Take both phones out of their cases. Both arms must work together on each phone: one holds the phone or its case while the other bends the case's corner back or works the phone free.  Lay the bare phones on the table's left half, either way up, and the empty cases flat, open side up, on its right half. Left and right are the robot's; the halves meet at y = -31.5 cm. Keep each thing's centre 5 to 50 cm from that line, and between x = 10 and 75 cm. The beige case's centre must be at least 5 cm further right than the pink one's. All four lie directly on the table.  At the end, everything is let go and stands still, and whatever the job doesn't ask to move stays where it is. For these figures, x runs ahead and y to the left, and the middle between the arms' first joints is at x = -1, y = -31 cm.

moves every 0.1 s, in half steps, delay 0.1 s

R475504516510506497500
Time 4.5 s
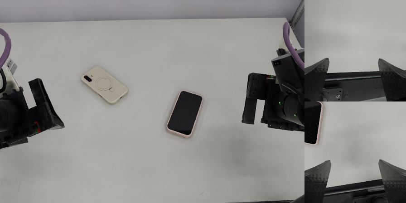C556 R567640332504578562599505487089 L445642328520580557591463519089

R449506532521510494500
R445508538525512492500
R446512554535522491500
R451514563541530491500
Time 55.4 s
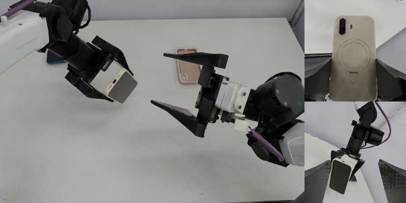C556 R504605330404474509525433570088 L485641357554583515557451566075

L539374465499512432490
L537378461497512432490
L535380458495512431490
L535376462495512429490
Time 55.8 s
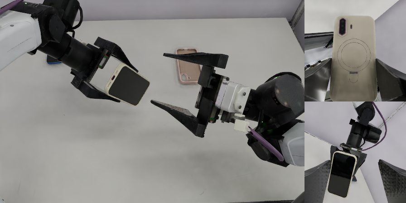C556 R504605330404474509525433570088 L491633351573568504547444568075

L533374462495512427490
L531374460495512427490
L531372460496512425490
L531370458496512425490
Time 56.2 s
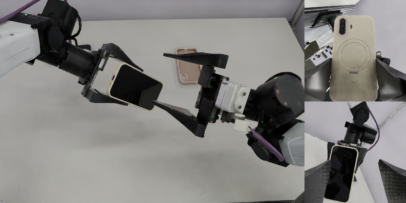C556 R504605330404474509525433570088 L496627344588547495535442574075

L522382470502510440490
L513392481509510455490
L507402492516510467490
L500416494518508475490
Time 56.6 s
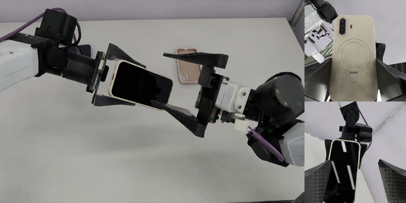C556 R504605330404474509525433570088 L499621341596528492523442578075

L499426492517506481490
L499432492517506483490
L499438492517506485490
L498450494515504487490
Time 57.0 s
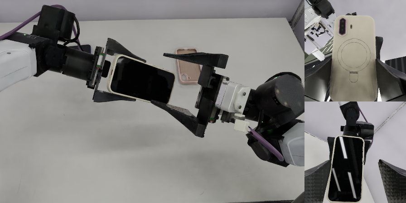C556 R504605330404474509525433570088 L500616340597524492521439576075

L500470500511502493490
L502486504506500496490
L502498506
L502504506
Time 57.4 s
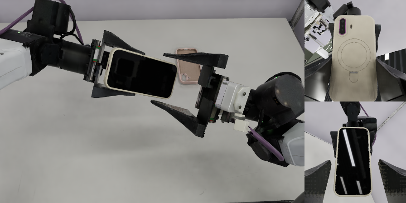C556 R504605330404474509525433570088 L500610339598519491520434572075

L500506504
L500508504
L500508504
L500508502
L502508502
L502508502
L500508502
L500506504
L500506504
L502506502
L502506502
L500506502
L500506504
L500506502
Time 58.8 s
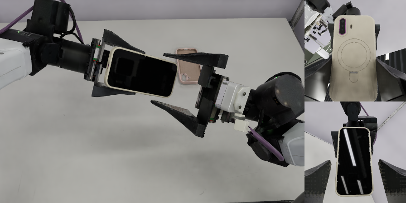C556 R504605330404474509525433570088 L500610340598519491519433572075

L500504502
hold
hold
hold
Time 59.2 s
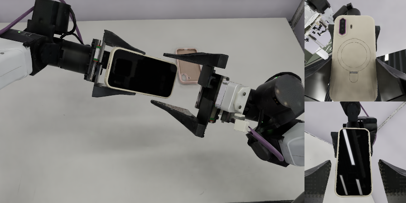C556 R504605330404474509525433570088 L500610340598519491520434573075

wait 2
R497504508496500498500
R495508514492500497500
R491514519490500497500
R486514521490498497500
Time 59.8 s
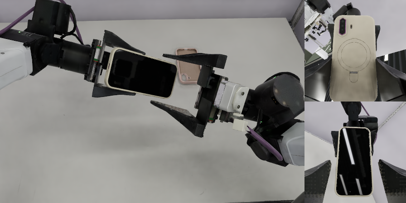C556 R504606330404475510524433571088 L500610340598520491520435573075

R491502515494498500500
R491490513498498502500
R493480512500500502500
R491482513
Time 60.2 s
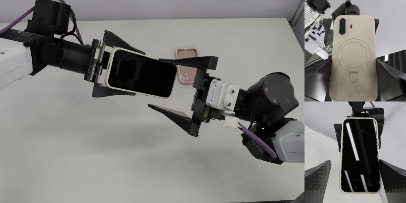C556 R502611332403478510522436574088 L500610340598520492520434573075

R489486515
R487490519496498500500
R489492517
R489492517 L502498494
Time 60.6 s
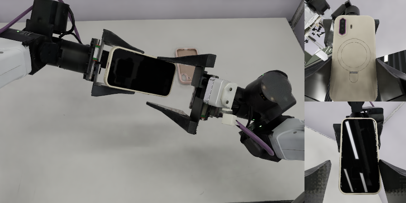C556 R501611333403478510522436573088 L499611341598520493519434573075

R491494513 L505498490
R491492513 L507496490
R493492512 L507496488498506498490
R493492510 L507496488498506498490
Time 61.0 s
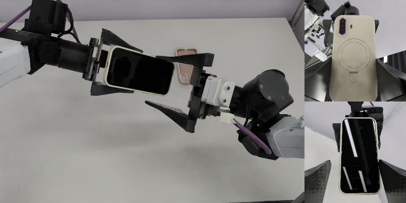C556 R501611334403478510522436573088 L499611342598521494518434573075

R493490510 L507496488498506498490
R493490510 L507496486498506498490
R493492508 L507496486498506498490
R496496506494498498500 L507498486498506498490
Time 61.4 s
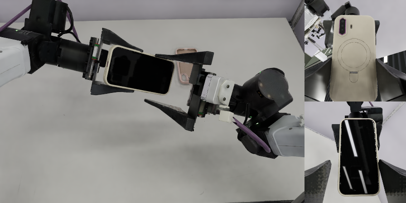C556 R500610335403478510522436573088 L499611341598521494519434573075

L498498494
L492498505
R502494498 L491500507
R502492496 L491500507
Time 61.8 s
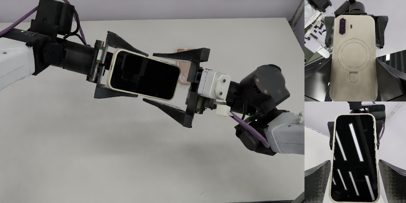C556 R500611336403480511521438576088 L501610339597520489521434572075

R502492496 L493500508
R502492496 L496500506
R502492496
R502492496
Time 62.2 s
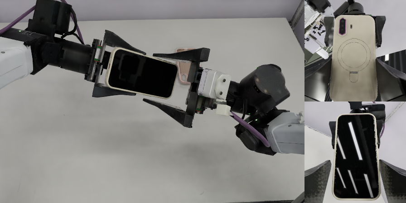C556 R500611336403480511521438576088 L500610340598520491520434573075

R502492498
R500494498
hold
hold
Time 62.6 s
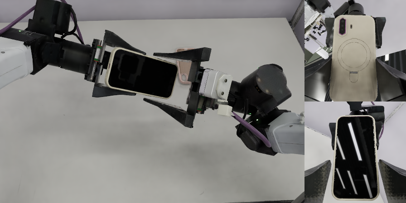C556 R500610335403479510521438575088 L500610340598520491520434573075

R500498500502502502474
R500498500502502502474
R500498500502502502481
R500500500502500500488
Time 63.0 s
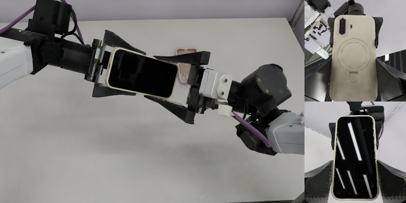C556 R500610335403479510521438575075 L500610340598520491520434573075

R500498500502500500488
R500498500502500500488
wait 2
L500502500500500500514
L500500500500500500514
L500500500500500500513
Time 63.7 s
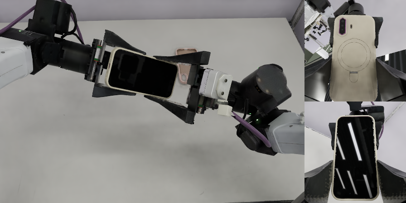C556 R500610335403479510521438575075 L500610339598519490520434573081

L500506502
L500508502
L500508502
L500508502
L479508508
L459508515
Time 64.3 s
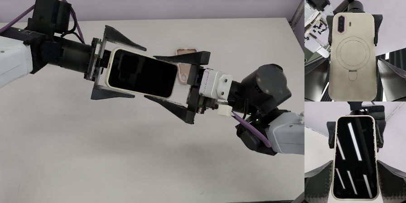C556 R500610335403479510521438575075 L500609339598519490520434572088

L451506516502498504500
L453506509504500504500
R504512502488506501490 L460506495506504506500
R510522505478512502490 L461506491506504506500
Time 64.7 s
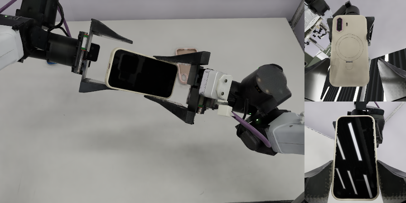C556 R500610335403479510521437575075 L493609344598521494519432571088

R516538507464520503490 L454506497509504509460
R521552510452526504490 L450510498509502511460
R523556508445528506490 L446516502511502513460
R521556510443530508490 L446520502511502515477
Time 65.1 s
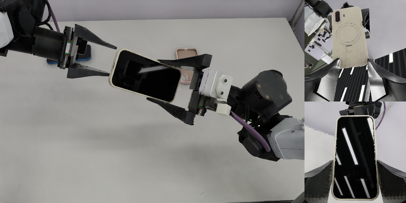C556 R502614336404481519527446580075 L485608346597523496520428567047

R523556512441532508490 L445528506511502517481
R525558514441532508490 L449534508511502517491
R527560512441532508490 L461544511511502517500
R527560512441532508490 L471550516511502517500
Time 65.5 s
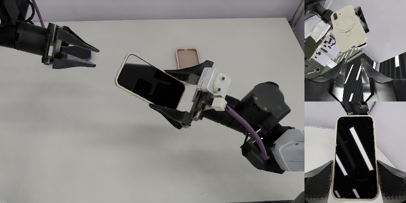C556 R504621338408485536539467586075 L477610351596529500522424561026

R525562510441532508490 L489558517513502517500
R525562508441532508490 L502560522515500517500
R527562508441532508490 L516564523517500517500
R528564506443530508490 L527570520513498517500
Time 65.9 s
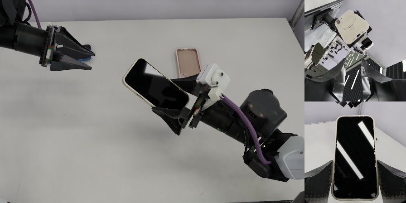C556 R507629339414495551551489585075 L474616354594534503527421556026

R528564504443530508490 L537566517513498517500
R526566502443530508490 L543558515515498517500
R526566500443530508490 L547548516519496515500
R526564500443530510490 L547542516521494516500
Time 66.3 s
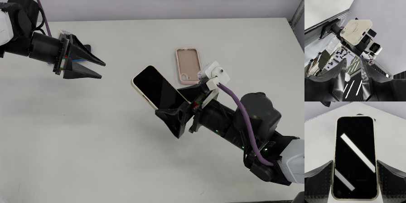C556 R510637341422507562562509578075 L479626357592540505531421552026

R526562500445530510490 L547540516523494516500
R524560500445530510490 L549538518523492516500
R520556499447530510490 L549538518523492516500
R518550499447530512490 L551538516521492516500
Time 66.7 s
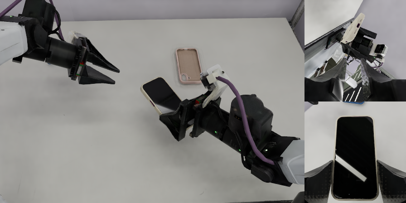C556 R515647341431524568572528563075 L486633359589544509536418546026

R514544501449530512490 L551536514523492516500
R510538505449530514490 L551534514523492516500
R505538508451530514490 L549532512523490514500
R506540506453530513490 L543526513521490514500
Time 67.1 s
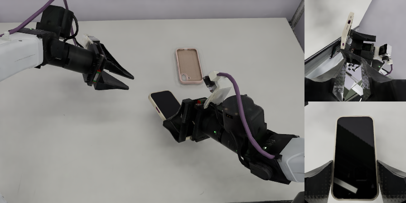C556 R517656340439539569579542545075 L493639360586549513540418540026

R506532506463524509490 L531518512517490511500
R506516506475520508490 L525512512517492509500
R503500510487514509490 L521512508516492507500
R499490512495510508490 L522516504512494507500
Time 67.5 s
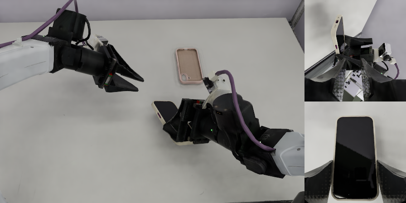C556 R518662339444551566581550530075 L498642361584551518543417535026

R497486514499508508490 L520514499510494507500
R497486514500508506490 L520510499510496507500
R497486514500508506490 L518512499510494507500
R497488512500506506490 L518514497510494507500
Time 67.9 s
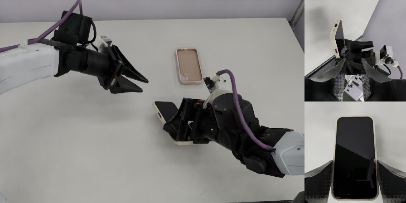C556 R518662340445551566581551528075 L501643362583552521544416532026

R499494508 L518516497508494507500
L512510499508496507500
L508506501506496504500
L504504500506496504500
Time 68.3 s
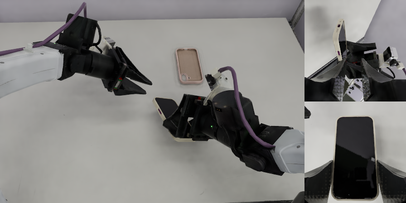C556 R518661341446550567581553526075 L503644361582553522545416531026

L504504500504496504500
L504504498504496502500
L504504498504498502500
L504502496
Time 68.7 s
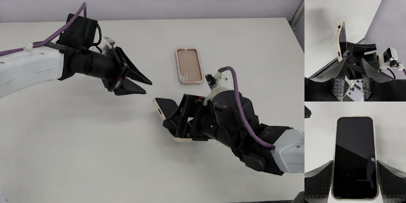C556 R518661341446550567581553526075 L503645362581553523546417531026

L502500496
hold
L500496500
L500494500
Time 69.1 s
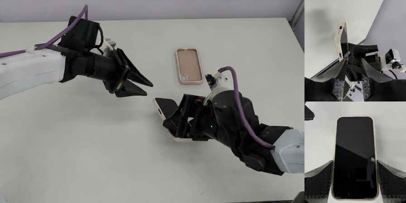C556 R518661341446550567581553526075 L503646361581554524546417531026

L500494500
L500496500
hold
hold
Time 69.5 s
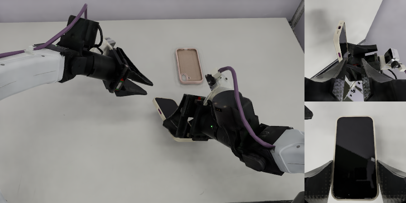C556 R518661341446550567581553526075 L503645362581554524546417530026

hold
hold
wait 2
R498522498 L506518500
R498542498500500504490 L514536503
